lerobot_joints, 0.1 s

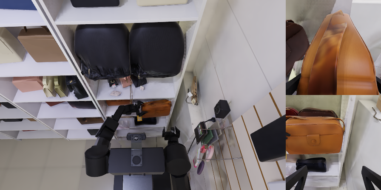R joints 31 9 -1 -124 -8 -4 22, 291 -236 214, 94 0 -34, 1 -100 0, 84. L joints 37 -7 -36 47 7 -55 8, 500 -55 148, 21 -94 -27, -98 -21 0, 80. Camera -140 -46 1446, 51 1 -86, -2 -100 -2
{"right_j1.pos": 30.9, "right_j2.pos": 8.9, "right_j3.pos": -0.8, "right_j4.pos": -123.6, "right_j5.pos": -7.8, "right_j6.pos": -3.9, "right_j7.pos": 22.2, "right_grip.pos": 84, "left_j1.pos": 37.0, "left_j2.pos": -7.2, "left_j3.pos": -36.4, "left_j4.pos": 46.8, "left_j5.pos": 6.9, "left_j6.pos": -54.5, "left_j7.pos": 8.3, "left_grip.pos": 80}

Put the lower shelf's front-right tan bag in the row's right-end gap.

{"right_j1.pos": 30.9, "right_j2.pos": 8.9, "right_j3.pos": -0.8, "right_j4.pos": -123.6, "right_j5.pos": -7.8, "right_j6.pos": -3.9, "right_j7.pos": 22.2, "right_grip.pos": 85, "left_j1.pos": 37.1, "left_j2.pos": -7.5, "left_j3.pos": -36.2, "left_j4.pos": 46.9, "left_j5.pos": 6.9, "left_j6.pos": -54.4, "left_j7.pos": 8.3, "left_grip.pos": 39}
